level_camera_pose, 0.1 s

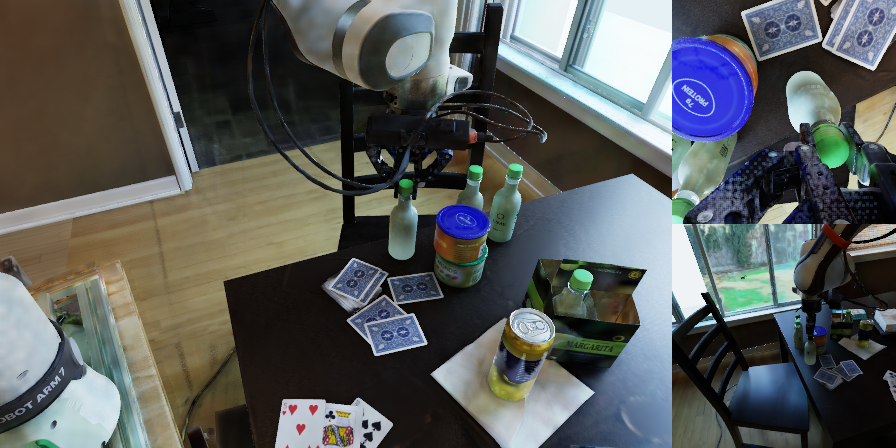R 98 461 613, -1 100 2, -99 -1 16, 25. Camera 623, -3 66 76, 100 4 0
R525615403499600502401499516025

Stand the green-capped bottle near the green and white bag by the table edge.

R526618405501600501401501517000
